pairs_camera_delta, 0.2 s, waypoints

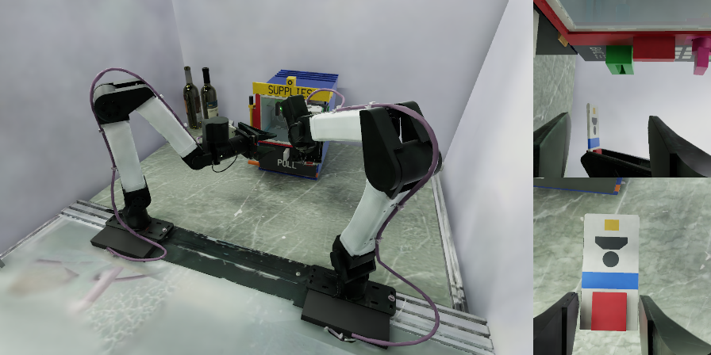R 133 -56 884, 29 5 96, 95 6 -29, 33. L 12 -116 929, 75 -33 58, 10 -81 -58, 45. Camera 627, 0 -82 -58

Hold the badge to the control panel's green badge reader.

R: position x=-11 y=-35 z=+4 rotation rx=+7.5 ry=-1.8 rz=+3.3 grip=-33 | L: position x=+0 y=+0 z=+0 rotation rx=+0.1 ry=-0.2 rz=+0.0 grip=+1
